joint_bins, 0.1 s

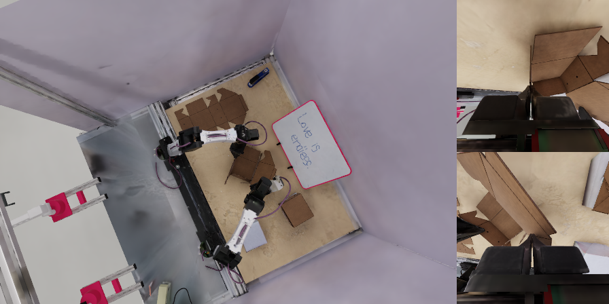R joints 33 103 88 -47 9 30, 355 -80 141, 46 12 -88, 4 -99 -12, 0. L joints -18 118 91 -64 17 -58, 326 120 70, -12 -27 -96, 66 -74 13, 2. Camera 236 43 1490, 4 8 -100, 89 -45 0

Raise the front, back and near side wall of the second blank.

129 125 122 133 130 135 37 127 131 131 126 128 127 0
